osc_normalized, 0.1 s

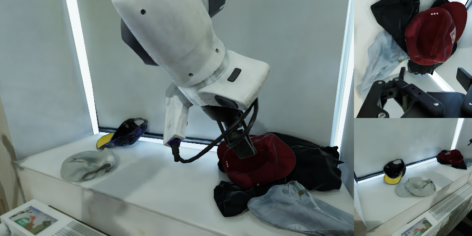R 464 -470 199, 63 -36 -68, 77 18 61, 88. Camera 53 -439 325, 94 29 -20, 28 -96 -5

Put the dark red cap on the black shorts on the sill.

[0.000, 0.000, 0.000, 0.000, 0.000, 0.000, -1.00]
